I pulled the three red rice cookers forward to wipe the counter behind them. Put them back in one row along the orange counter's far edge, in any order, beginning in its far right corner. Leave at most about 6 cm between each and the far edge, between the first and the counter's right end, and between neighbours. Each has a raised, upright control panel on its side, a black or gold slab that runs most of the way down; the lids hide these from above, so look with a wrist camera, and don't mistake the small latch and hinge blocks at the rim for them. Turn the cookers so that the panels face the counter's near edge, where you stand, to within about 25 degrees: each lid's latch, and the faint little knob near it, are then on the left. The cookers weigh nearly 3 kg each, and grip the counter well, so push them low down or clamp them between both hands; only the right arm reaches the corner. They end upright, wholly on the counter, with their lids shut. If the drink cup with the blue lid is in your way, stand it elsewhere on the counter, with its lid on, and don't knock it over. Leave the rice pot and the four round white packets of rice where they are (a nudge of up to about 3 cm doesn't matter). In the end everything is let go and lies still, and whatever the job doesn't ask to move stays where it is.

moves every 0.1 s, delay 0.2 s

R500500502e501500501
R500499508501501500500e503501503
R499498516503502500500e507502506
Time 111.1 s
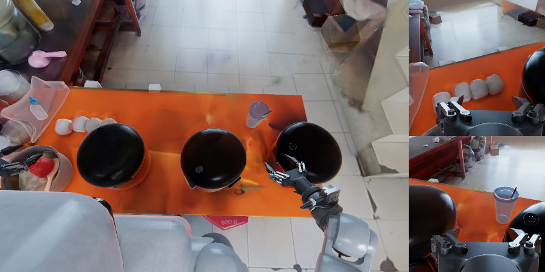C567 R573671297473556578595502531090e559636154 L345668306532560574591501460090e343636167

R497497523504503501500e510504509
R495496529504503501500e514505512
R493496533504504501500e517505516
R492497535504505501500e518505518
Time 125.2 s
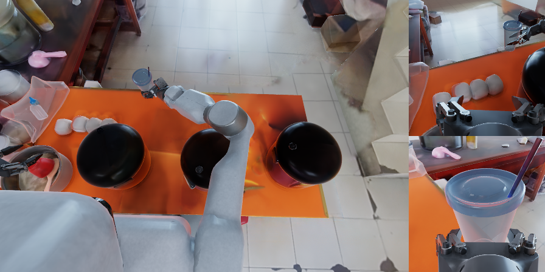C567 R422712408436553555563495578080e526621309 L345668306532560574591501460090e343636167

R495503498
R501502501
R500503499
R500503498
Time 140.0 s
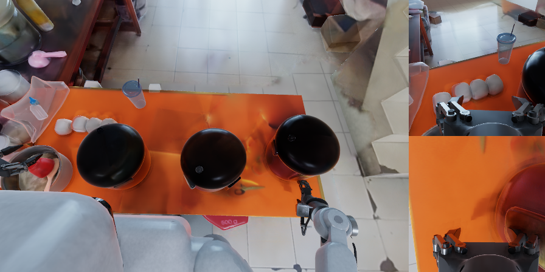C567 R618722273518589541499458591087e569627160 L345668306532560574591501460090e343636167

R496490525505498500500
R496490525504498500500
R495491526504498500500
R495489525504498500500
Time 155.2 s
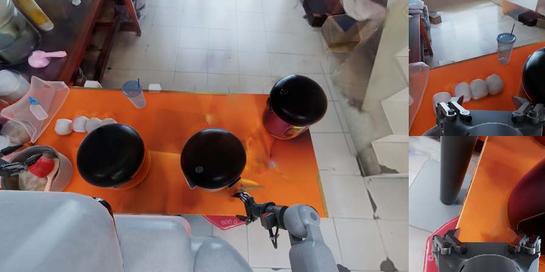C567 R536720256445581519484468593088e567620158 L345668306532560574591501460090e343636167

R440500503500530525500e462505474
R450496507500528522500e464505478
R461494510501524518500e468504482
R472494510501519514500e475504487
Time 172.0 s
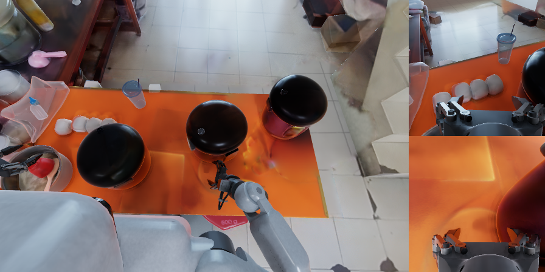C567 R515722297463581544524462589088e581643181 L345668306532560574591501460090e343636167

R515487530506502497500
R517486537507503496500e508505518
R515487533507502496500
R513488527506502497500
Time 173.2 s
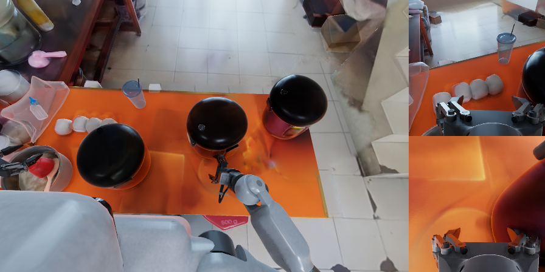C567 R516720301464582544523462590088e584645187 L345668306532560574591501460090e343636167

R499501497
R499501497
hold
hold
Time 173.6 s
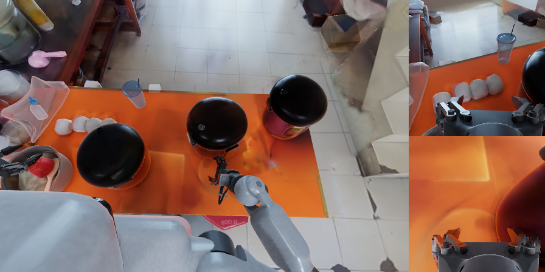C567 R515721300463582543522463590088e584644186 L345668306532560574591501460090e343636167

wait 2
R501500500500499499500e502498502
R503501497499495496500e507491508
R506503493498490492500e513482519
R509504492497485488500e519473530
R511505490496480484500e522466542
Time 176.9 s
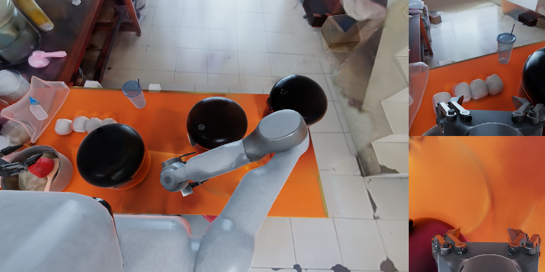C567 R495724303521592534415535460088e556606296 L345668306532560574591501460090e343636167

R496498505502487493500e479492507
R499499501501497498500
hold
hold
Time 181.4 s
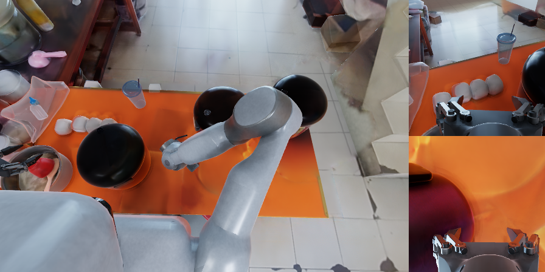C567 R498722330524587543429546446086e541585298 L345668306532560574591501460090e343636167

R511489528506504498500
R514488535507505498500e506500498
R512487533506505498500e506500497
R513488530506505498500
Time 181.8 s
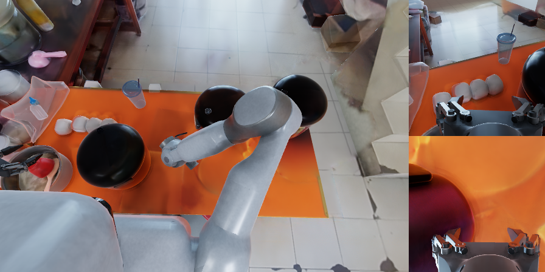C567 R498721332525587543428546448087e541585298 L345668306532560574591501460090e343636167

R511489525505505499500
R512489525505505499500
R514489529506505498500e503498498
R513491527506504498500
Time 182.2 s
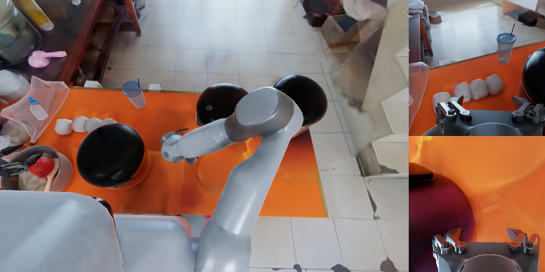C567 R499720336526587543426546452087e542586298 L345668306532560574591501460090e343636167

R519487540508506498500e505499497
R515491531506505499500
R516493527505504498500
R514494521504503498500
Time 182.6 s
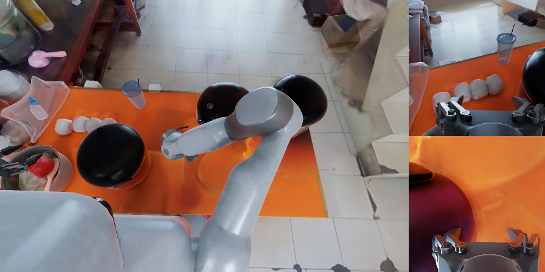C567 R500720339526586543424546454087e542586298 L345668306532560574591501460090e343636167

R514494521505504498500
R515493522505504498500
R515492523505504497500
R515492522505504497500
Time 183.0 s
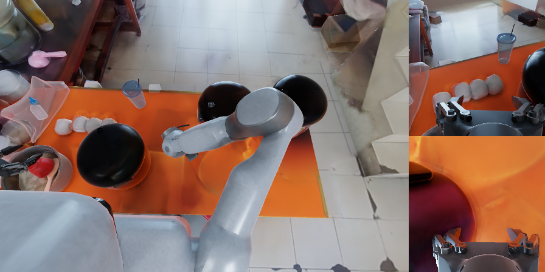C567 R500721341526586543423546455087e543587298 L345668306532560574591501460090e343636167

R515492521504504497500
R516491522505504497500
R516491523505504498500
R518491525506504497500
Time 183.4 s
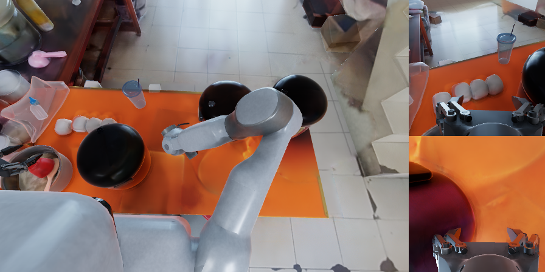C567 R500721342527586543422546457087e542587298 L345668306532560574591501460090e343636167

R517491524505504497500
R517491523505504497500
R515492520505503498500
R514492517504503498500
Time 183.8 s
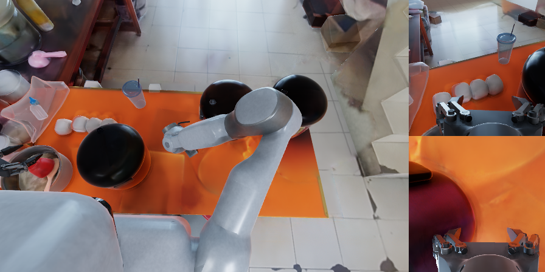C567 R501720345528586543422546458087e542587298 L345668306532560574591501460090e343636167

R514492517504502497500
R514492516504502497500
R514492516504503497500
R500500500500500500500
hold
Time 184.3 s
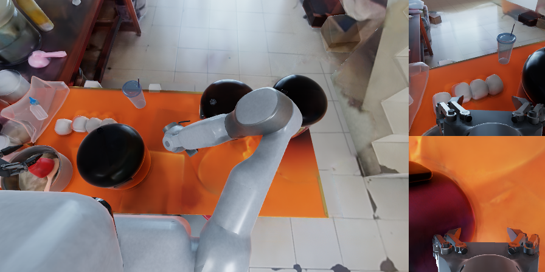C567 R501720345528586543421546459087e542587298 L345668306532560574591501460090e343636167

R502499502
R502499502
R502499502
R502499502
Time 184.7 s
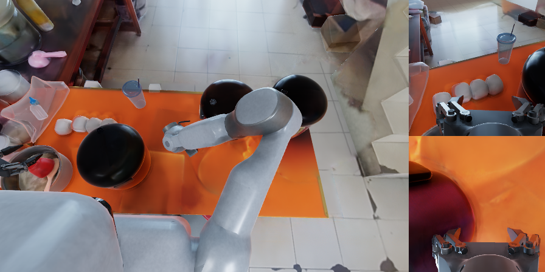C567 R501721345528586543421546459088e542587298 L345668306532560574591501460090e343636167

R502499502
R502499502
R502499502
R502499502
R502499502
R502499502
R503499499502499499500
R504500497503497498500
R506503496503496498500
R506505495503496498500
R508504498
R509502501
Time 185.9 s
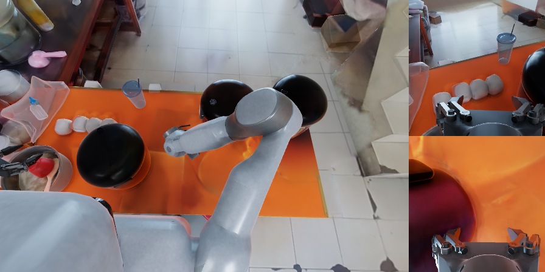C567 R502721345527584548424549457088e543588298 L345668306532560574591501460090e343636167

R509499505
R511496508
R513494511
R515491513
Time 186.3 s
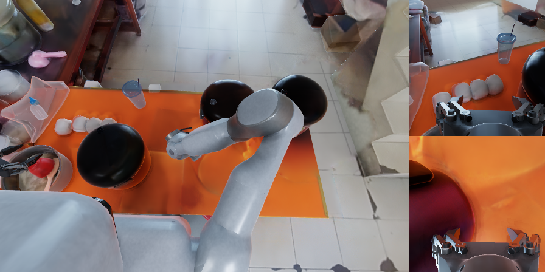C567 R503722343526584548425549455088e544588298 L345668306532560574591501460090e343636167

R518489515502502498500
R521487518503502497500
R521488521504503497500
R519488522505504498500
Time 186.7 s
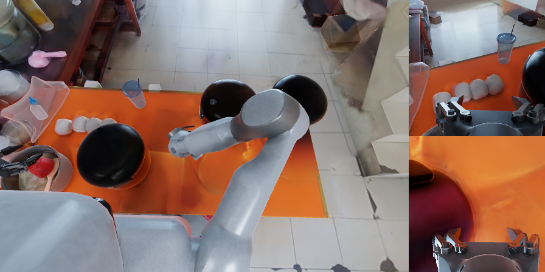C567 R503721343524586546425546453086e545587296 L345668306532560574591501460090e343636167

R518490524505505498500
R518490525505505497500
R517490526505505497500
R516490524504504497500
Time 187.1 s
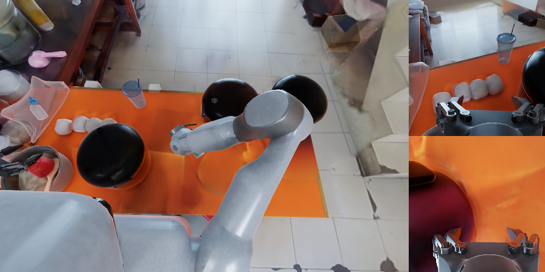C567 R505721345524586545424546454086e547586295 L345668306532560574591501460090e343636167

R515491523504504498500
R516490524505505498500
R516489524505505498500
R516490524505504498500
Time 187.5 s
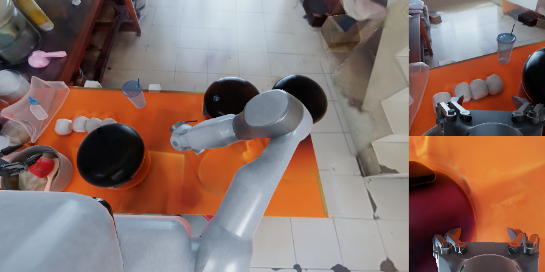C567 R506720348526586545423546456086e546586296 L345668306532560574591501460090e343636167

R516490523505504498500
R517490524505505497500
R517490524504505497500
R517490524504504497500
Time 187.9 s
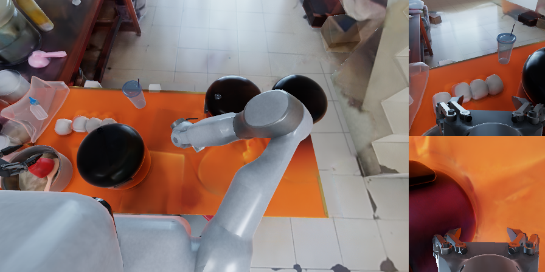C567 R507720351526585545421546459086e547586296 L345668306532560574591501460090e343636167

R517489523505504498500
R516488521505505498500
R516487521505505498500
R517486522505505497500
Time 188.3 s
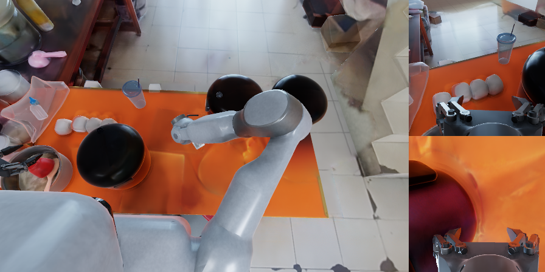C567 R509719354528585544420546461086e546586296 L345668306532560574591501460090e343636167

R517485523505504497500
R517485522505504497500
R516485522505504497500
R516485520505504497500
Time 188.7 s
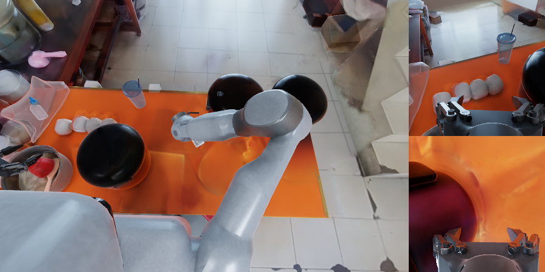C567 R509718356529585544419546464086e546586296 L345668306532560574591501460090e343636167

R515486519505503497500
R515489519505503497500
R515491519504502497500
R516492519504502497500
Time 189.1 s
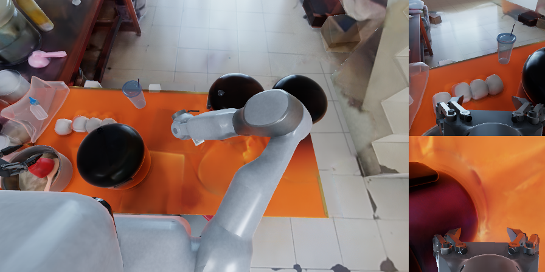C567 R510717357529585543418546466086e546586296 L345668306532560574591501460090e343636167

R500500500500500500500
R500500500
R502499502
R502499502
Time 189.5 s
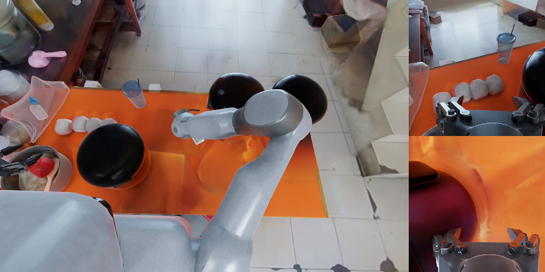C567 R510717358530585543418546466087e546586296 L345668306532560574591501460090e343636167

R502499502
R502499502
R502499502
R502499502
R502499502
R502499502
R502499502
R502499502
R502500500500501501500e503501499
R502502495499504504500e510504497
R503506488498508508500e520508493
R503509479497512512500e530512488
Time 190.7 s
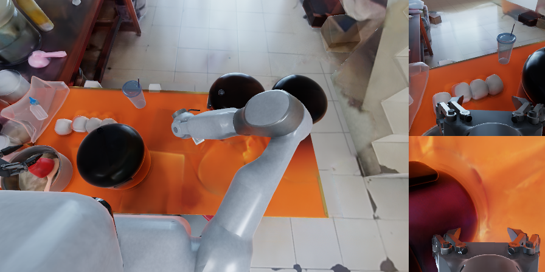C567 R510717358529586543417545466088e548587295 L345668306532560574591501460090e343636167

R502511472496516516500e538517483
R499510468495519519500e544521477
R498508467495522522500e549524470
R498504467495525523500e552527462
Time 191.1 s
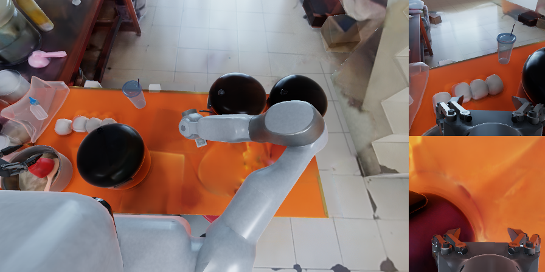C567 R512720350521591536406528483088e560591289 L345668306532560574591501460090e343636167

R500499467495527524500e552529453
R502495469496529525500e551530445
R505490471497531525500e547531437
R509486473497531524500e541530430
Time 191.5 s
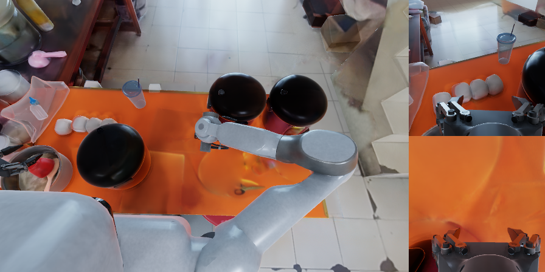C567 R513720338502596526402497518088e578602273 L345668306532560574591501460090e343636167

R513483475497532523500e534529426
R518480478498532521500e526527422
R521479478499532519500e518524420
R524479478499531518500e510520421
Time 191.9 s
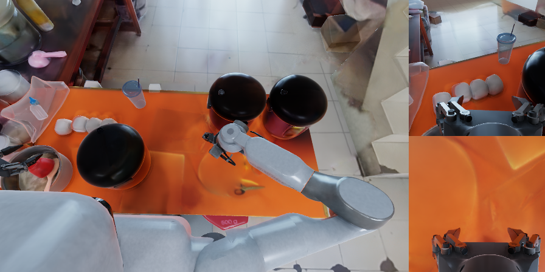C567 R518715328483595527425470559088e593613246 L345668306532560574591501460090e343636167

R526480478499529516500e503516423
R529482478499527513500e497513427
R525481481500525512500e492511434
R524482482500522510500e488508441
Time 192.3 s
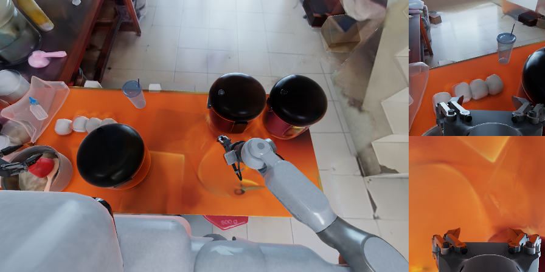C567 R528708318474590534465458584088e596621216 L345668306532560574591501460090e343636167

R521485483500519508500e487505450
R517488486500515506500e488503460
R511491489501510504500e490502471
R506494494501506502500e493501483
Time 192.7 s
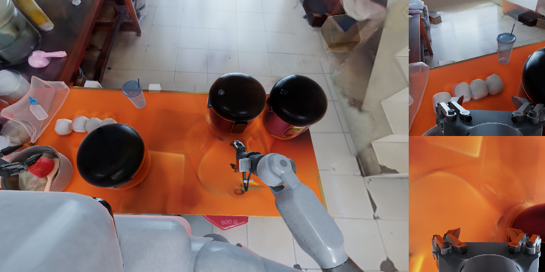C567 R538702311474587541497457590088e592624195 L345668306532560574591501460090e343636167

R501497498e497500493
R498498500
R497498501
R497498502
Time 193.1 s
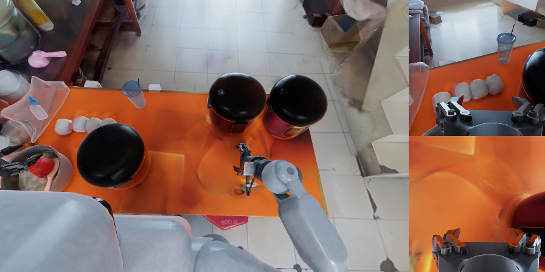C567 R541700308475587543505456590088e589624188 L345668306532560574591501460090e343636167

R496498502
R496498501
R497499500
hold
hold
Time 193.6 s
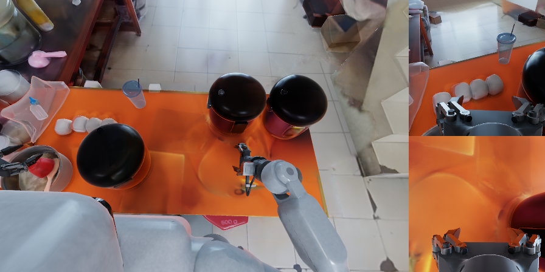C567 R540700308475586544505456590088e589624188 L345668306532560574591501460090e343636167

hold
L502503499500501501500e500499500
L508511497499505503500e500495499
L518522492498510506500e499489498
L529532487497515508500e498483497
L539540479496520508500e498479497
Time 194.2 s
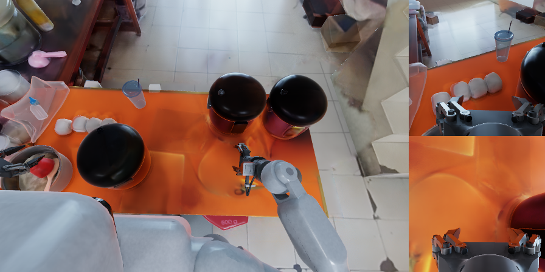C567 R540700308475586544505456590088e589624188 L347671305533561572589505455090e342635166

L546546469495524508500e498476498
L551548459495527508500e498474498
L556546449494530506500e498473499
L557542440494531504500e497473501
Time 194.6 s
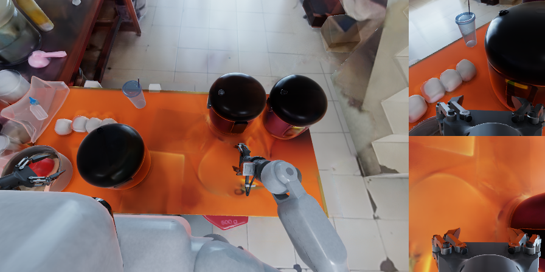C567 R540700308475586544505456590088e589624188 L362688295544569558570513430090e342626165

L554536435494531502500e497473502
L550529432494530499500e497475503
L543521435495527498500e497478504
L534514443495522498500e499482503
